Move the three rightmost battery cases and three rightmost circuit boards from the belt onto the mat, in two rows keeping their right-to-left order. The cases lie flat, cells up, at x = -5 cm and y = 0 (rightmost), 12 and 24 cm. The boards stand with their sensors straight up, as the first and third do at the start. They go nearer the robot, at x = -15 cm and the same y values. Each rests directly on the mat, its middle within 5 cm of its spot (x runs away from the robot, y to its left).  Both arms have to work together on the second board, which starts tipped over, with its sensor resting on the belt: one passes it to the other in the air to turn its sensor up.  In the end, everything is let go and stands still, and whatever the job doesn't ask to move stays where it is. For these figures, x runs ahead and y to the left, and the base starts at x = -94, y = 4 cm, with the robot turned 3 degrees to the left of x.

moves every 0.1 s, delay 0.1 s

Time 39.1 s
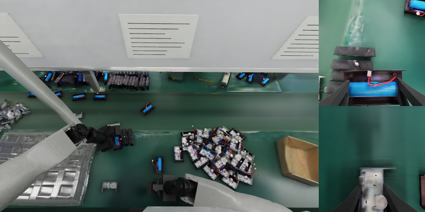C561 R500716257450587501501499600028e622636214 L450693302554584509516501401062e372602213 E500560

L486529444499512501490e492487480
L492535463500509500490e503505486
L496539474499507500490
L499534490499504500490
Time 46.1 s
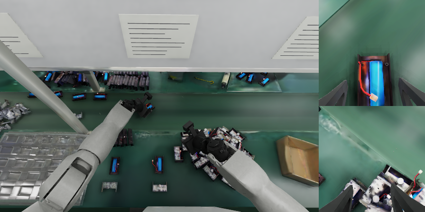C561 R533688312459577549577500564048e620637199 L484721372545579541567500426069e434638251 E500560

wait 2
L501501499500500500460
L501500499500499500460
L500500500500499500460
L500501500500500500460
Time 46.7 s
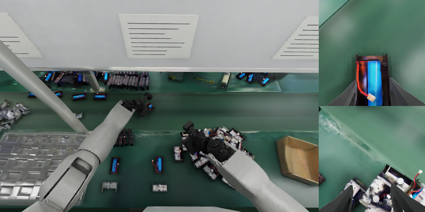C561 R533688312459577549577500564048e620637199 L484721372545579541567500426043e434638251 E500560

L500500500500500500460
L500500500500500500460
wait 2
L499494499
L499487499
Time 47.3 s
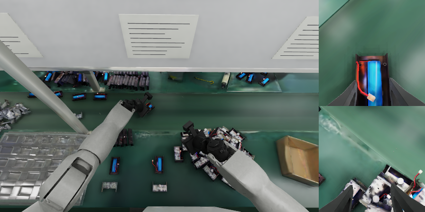C561 R533688312459577549577500564048e620637199 L484721371545579541567500426043e433638251 E500560

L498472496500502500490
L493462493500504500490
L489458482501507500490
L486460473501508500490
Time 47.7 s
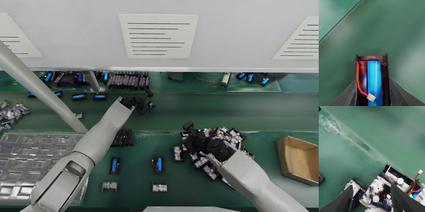C561 R533688312459577549577500564048e620637199 L485708369547579539563501422043e425636247 E500560

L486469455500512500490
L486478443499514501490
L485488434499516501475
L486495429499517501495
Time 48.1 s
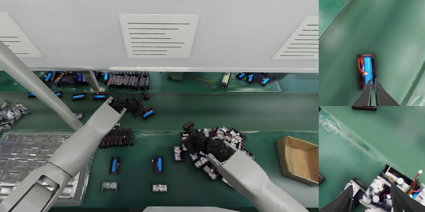C561 R533688312459577549577500564048e620637199 L482696350554578530548501412000e409632237 E500560

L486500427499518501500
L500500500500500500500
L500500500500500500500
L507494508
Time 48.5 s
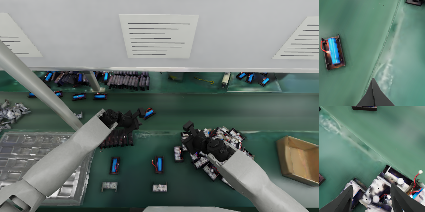C561 R533688312459577549577500564048e620637199 L478698336555580524539500408000e399628228 E500560

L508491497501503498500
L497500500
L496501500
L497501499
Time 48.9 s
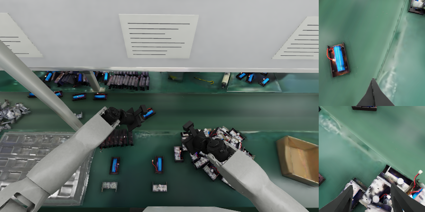C561 R533688312459577549577500564048e620637199 L481695336558578523536501407000e400629229 E500560

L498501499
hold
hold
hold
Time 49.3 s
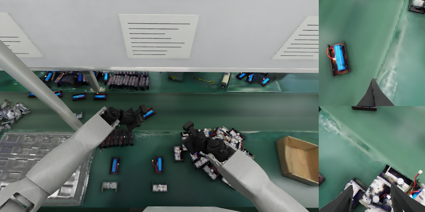C561 R533688312459577549577500564048e620637199 L481695336558578523536501407000e401629230 E500560

L500504506499499501540
L501507512498498502540
L502515527496493507540
L507518539495490511540
L511521548493487514529
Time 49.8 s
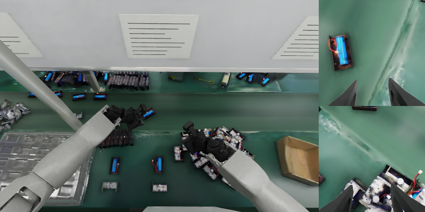C561 R533688312459577549577500564048e620637199 L478703343547586522544499410055e407631237 E500560

L513521551493486514515
L511519545495488511500
L512518536496492508500
L508515521498496504500
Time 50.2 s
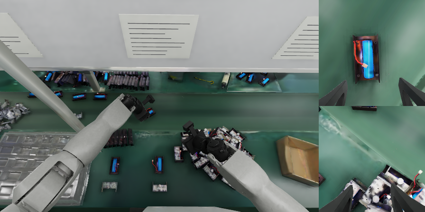C561 R533688312459577549577500564048e620637199 L482712359529594520558500418069e421633250 E500560

L504513511
L502507502
L500503501
hold
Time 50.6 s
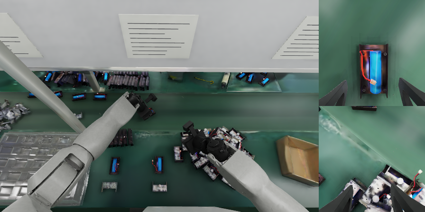C561 R533688312459577549577500564048e620637199 L482716361527594519559500419069e427634255 E500560

L501499502
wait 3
L502504501
L504509501500501500500
L506514501
L507515501
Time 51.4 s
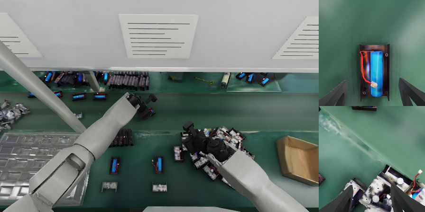C561 R533688312459577549577500564048e620637199 L483719361527594519558500419069e428634255 E500560

L505511502
L504508502
L502503502
L501501502
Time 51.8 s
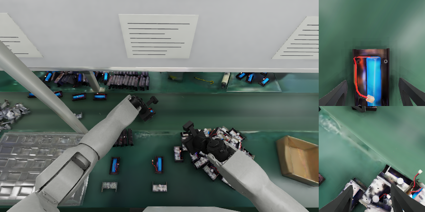C561 R533688312459577549577500564048e620637199 L484723361527594519558500419069e431635256 E500560

L501499502
L501499501
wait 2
L501499501500501500460
L501500501500501500460
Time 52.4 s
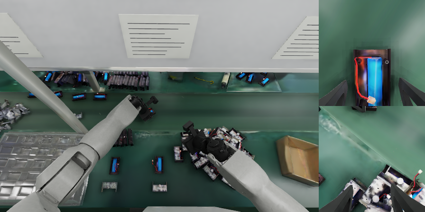C561 R533688312459577549577500564048e620637199 L484723361527594519558500419056e431635256 E500560

L500499501500500500460
L500500500500500499460
L501500499500500499460
L500500499500500500460
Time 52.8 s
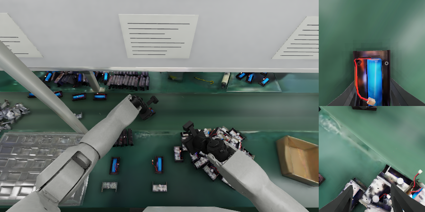C561 R533688312459577549577500564048e620637199 L485722362527594520558500418042e431634256 E500560

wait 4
L500493500
L499486500
L498471497500502500490
L494460493500504500490
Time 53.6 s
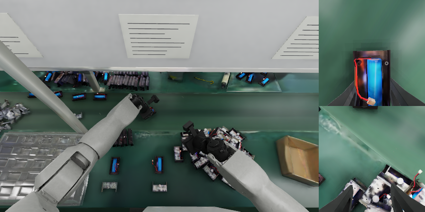C561 R533688312459577549577500564048e620637199 L486717361528594519557500418042e427633255 E500560

L490457481500507500490
L487462471501508501490
L485471456501510501490
L485482441499511501490
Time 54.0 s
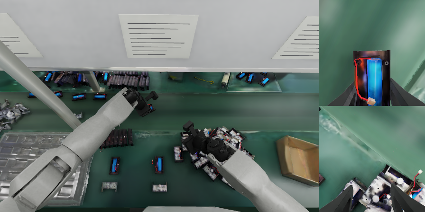C561 R533688312459577549577500564048e620637199 L483699353531593518548501412042e413629250 E500560

L484492429498513501490
L483497426499515502490
L483500425499516501490
L483501425499516501490
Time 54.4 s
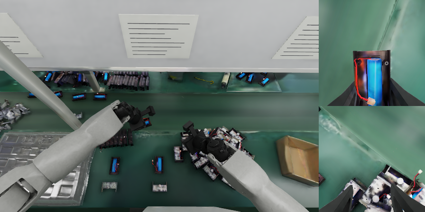C561 R533688312459577549577500564048e620637199 L479696326533594510529500404042e396624236 E500560

L483505426499515501490e465480458
L484508426500515501490e468479459
L486517430499513500490
L489522434498511500490
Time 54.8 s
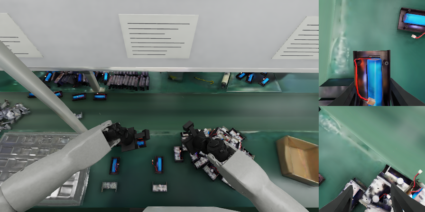C561 R533688312459577549577500564048e620637199 L474698298535594504509501400042e385617223 E500560

L489530454499508501490
L492534468500506501490
L498531483500504500490
L499528494
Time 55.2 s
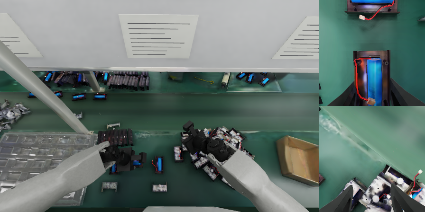C561 R533688312459577549577500564048e620637199 L471710283534594499500499400042e381614216 E500560

L501519500
L502513501
L502506499
L502503499
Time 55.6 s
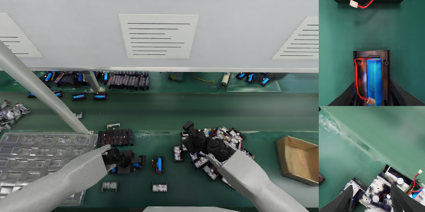C561 R533688312459577549577500564048e620637199 L470716284534594499500499400042e383616215 E500560

hold
hold
hold
L501501500500501500540
L501500500500501500540
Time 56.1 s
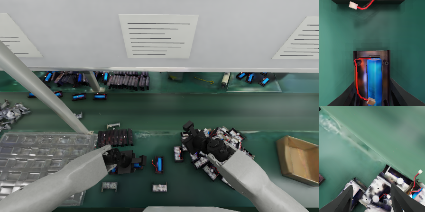C561 R533688312459577549577500564048e620637199 L471716283534594499499499400045e383617215 E500560

L500500500500500500540
L499500501500500500525
L500500500500500500510
hold
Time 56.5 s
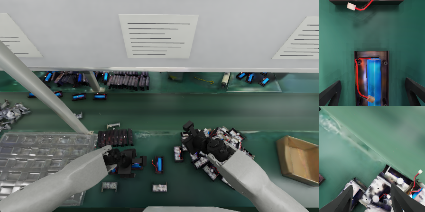C561 R533688312459577549577500564048e620637199 L471716283534594499499499400089e383616215 E500560

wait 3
L499493500
L497487500
L494471501500503500500
L488459501500505501500
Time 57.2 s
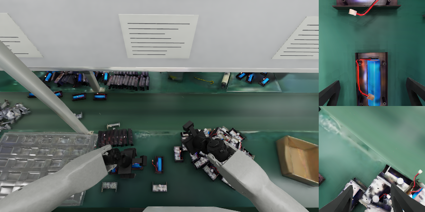C561 R533688312459577549577500564048e620637199 L471712283534594498497499400089e381613216 E500560

L484450508502512502500
L480447515504517503500
L477456525504520504500
L477465531504520504500
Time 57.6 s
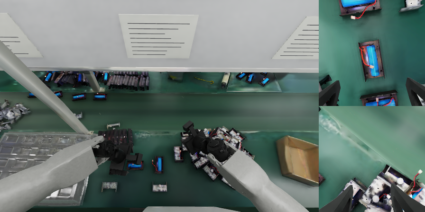C561 R533688312459577549577500564048e620637199 L465692286531595493476500403089e375605221 E500560

L475482540504521504500
L475493545504524503500
L472504551504526504500
L474507554505528504500
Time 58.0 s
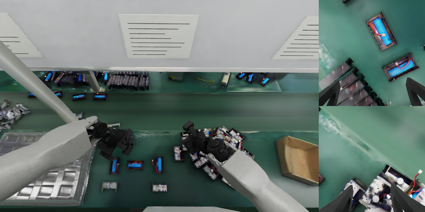C561 R533688312459577549577500564048e620637199 L454689302523597488444502417089e375602231 E500560

L476509555505529504500
L476510554504529504500
L475513555504528504500
L475514556504527504500
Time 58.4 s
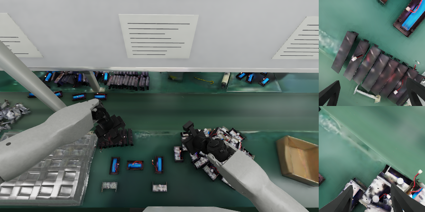C561 R533688312459577549577500564048e620637199 L443695321511598486415502448089e381605244 E500560

L477518551503523503500
L481521546502519502500
L488526531502514502500
L494528519501510502500
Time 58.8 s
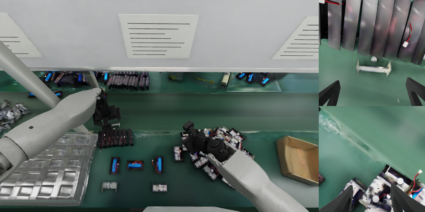C561 R533688312459577549577500564048e620637199 L434703340503599488404499474089e389608254 E500560

L500522507500505500500
L502518500e505498510
L502508499e499494507
L497500502
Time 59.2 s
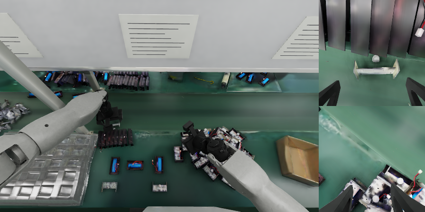C561 R533688312459577549577500564048e620637199 L436712338503599485402500480089e393610258 E500560

L496493509
L496496505
L497500500
L498501499
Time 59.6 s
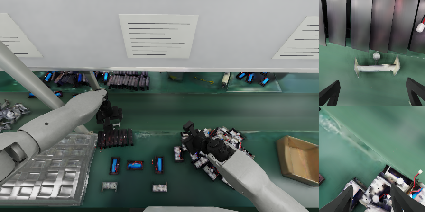C561 R533688312459577549577500564048e620637199 L435709341503599488402500479089e393609259 E500560

L498501499
hold
hold
hold
hold
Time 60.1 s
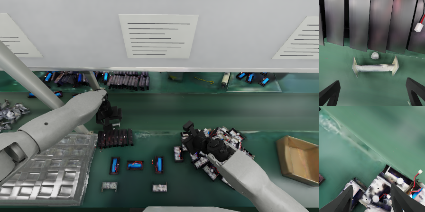C561 R533688312459577549577500564048e620637199 L435710341503599488402500479089e393609259 E500560

hold
L497506501
L494513502
L495522502
L501527500e511502511
L506524498e509500512
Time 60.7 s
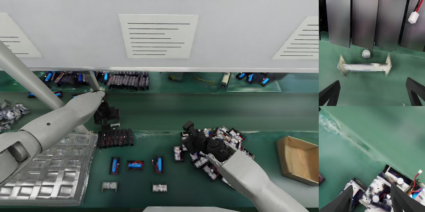C561 R533688312459577549577500564048e620637199 L431717341503599488403500478089e394610260 E500560

L504515500
L501502508
L500499505
L500499503
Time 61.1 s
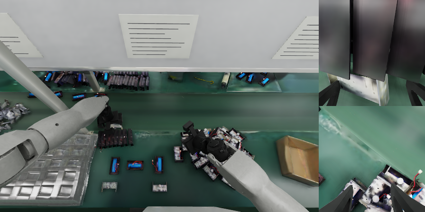C561 R533688312459577549577500564048e620637199 L433722340503599486402500478089e397610262 E500560

L500499502
L500499502
L501499502
L501499502
L500499502
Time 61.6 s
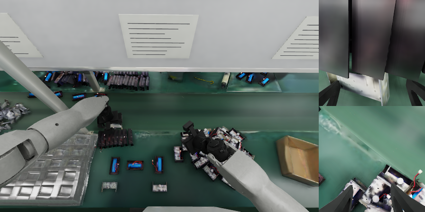C561 R533688312459577549577500564048e620637199 L433721340503599487402500478089e397610262 E500560

hold
hold
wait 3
L501494500
L500488500
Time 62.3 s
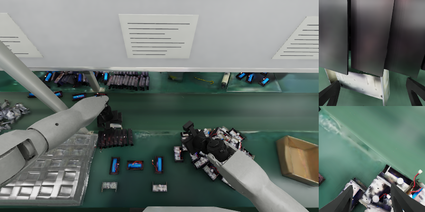C561 R533688312459577549577500564048e620637199 L432721341502599487402499478089e396609262 E500560

L500479500
L498472501
L497476502e484479504
L498482502e487480506
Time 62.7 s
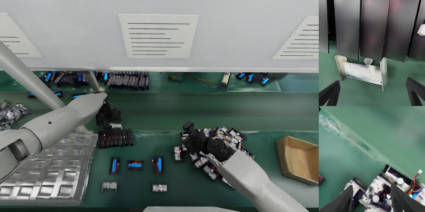C561 R533688312459577549577500564048e620637199 L433713340503599487402500478089e393606262 E500560

L498488503
L500492505
hold
hold
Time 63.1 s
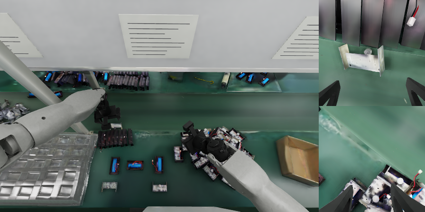C561 R533688312459577549577500564048e620637199 L433709342503599488402500478089e391603263 E500560

L500501498
L500501498
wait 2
L503506499
L505512499
L508517499
L512520499
L511519499e511503510
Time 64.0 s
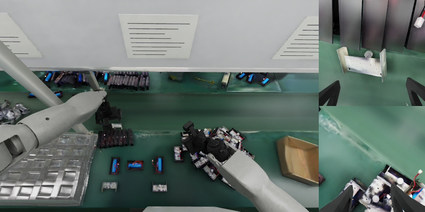C561 R533688312459577549577500564048e620637199 L434714342502599488402499478089e393604264 E500560

L509517500e510500511
L503512503
L501504510
L500503507
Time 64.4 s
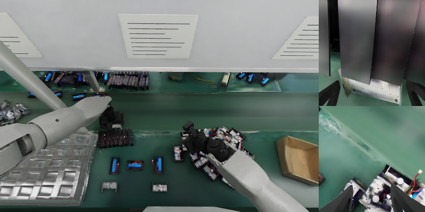C561 R533688312459577549577500564048e620637199 L436721340502599487402499478089e396606266 E500560

L500504502
L499503501e500494506
L497502501e498492507
L494498503
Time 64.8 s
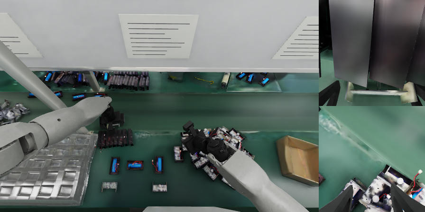C561 R533688312459577549577500564048e620637199 L435724338502599486402499479089e396605267 E500560

L495493509
L495494507
L494495504
L497496503
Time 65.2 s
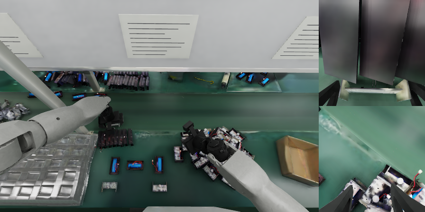C561 R533688312459577549577500564048e620637199 L433722340502599487402499478089e396604268 E500560

L499497503
L500498503
L501498503
L501498503
L501498503
L501498502
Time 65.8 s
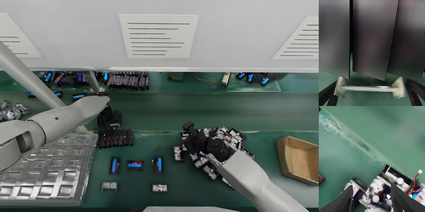C561 R533688312459577549577500564048e620637199 L433722341502599487402499478089e395603268 E500560

hold
hold
hold
hold
L500500500500499500460
